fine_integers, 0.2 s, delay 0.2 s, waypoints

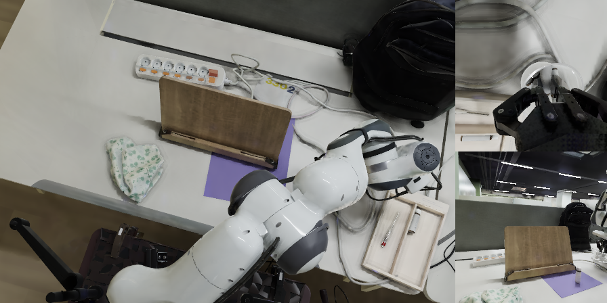R 575 -499 49, 19 1 -98, 98 5 19, 23. Camera 119 -118 1322, 29 8 -96, 26 -97 0
57534,-49907,4931,20644,21806,2171,2251

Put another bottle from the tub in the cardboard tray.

57700,-49914,9796,20482,21794,2175,0
